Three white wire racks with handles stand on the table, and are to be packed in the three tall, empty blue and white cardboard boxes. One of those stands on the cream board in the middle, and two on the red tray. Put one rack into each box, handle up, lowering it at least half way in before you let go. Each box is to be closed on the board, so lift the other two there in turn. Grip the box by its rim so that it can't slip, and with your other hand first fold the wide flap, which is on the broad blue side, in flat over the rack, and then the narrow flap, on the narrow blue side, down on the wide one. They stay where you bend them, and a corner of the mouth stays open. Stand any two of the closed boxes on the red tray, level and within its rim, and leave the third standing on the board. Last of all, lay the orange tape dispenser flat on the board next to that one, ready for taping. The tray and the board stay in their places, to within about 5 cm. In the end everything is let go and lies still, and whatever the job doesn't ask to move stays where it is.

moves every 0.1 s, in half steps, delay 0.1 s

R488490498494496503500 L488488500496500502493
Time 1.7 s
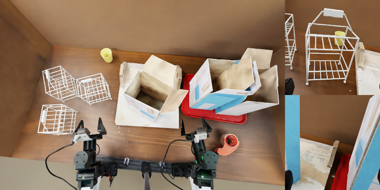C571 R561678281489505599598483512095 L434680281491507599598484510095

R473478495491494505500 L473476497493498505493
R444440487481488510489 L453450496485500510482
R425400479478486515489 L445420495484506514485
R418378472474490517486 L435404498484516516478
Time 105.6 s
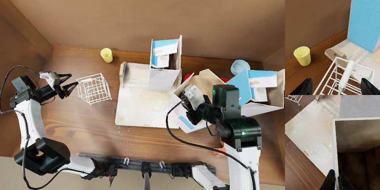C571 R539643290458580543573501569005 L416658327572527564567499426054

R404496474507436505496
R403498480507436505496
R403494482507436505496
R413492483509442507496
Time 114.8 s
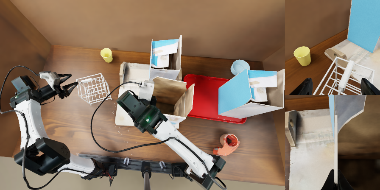C571 R504659307512572568598501482003 L416658327572527564567499426054

R496478502 L533538510502518498500
R494456503501498496499 L547554520503526496500
R493436505506498499499 L552558526507528495496
R491420507510496503499 L550550526512528497500
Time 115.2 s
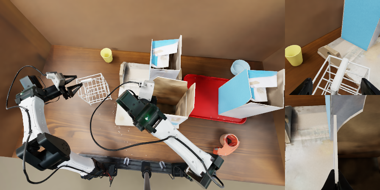C571 R505658306515575564598496481003 L421665327577527558561496421054

R482420502513488506499 L537528522512522499500
R475430493513480504499 L527516519514516498500
R465446476508464503499 L514504514514510498500
R457446463509452505499 L509500511510506497500
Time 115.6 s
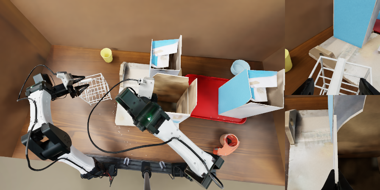C571 R504652306512574566599496486003 L426671329582526550552498415051

R453444447509440505499 L505500509505504495500
R456446435508434503499 L505500509503504494500
R458454435508430503499 L505500509503504494500
R456462435506430501499 L505502509503504496500
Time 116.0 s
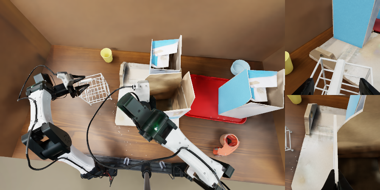C571 R498648300493574567599498512003 L427670330583525550551500414051

R457468433504428501499 L505502505
R457468433506428503499 L504500503
R460468435507426505499
R464468434507426507499
